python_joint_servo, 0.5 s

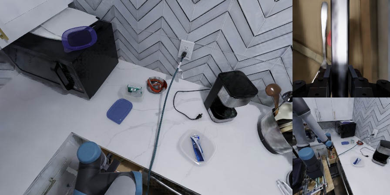R joints -153 -79 147 -158 -90 -238, 230 266 -17, 0 0 -100, -100 9 0, 17. Camera 157 12 827, 53 24 -81, 41 -91 0
arm.servo_j([-2.675, -1.387, 2.574, -2.759, -1.572, -4.159])
arm.gripper.move(0.017)

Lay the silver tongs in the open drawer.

arm.servo_j([-2.676, -1.248, 2.585, -2.908, -1.572, -4.159])
arm.gripper.move(0.000)
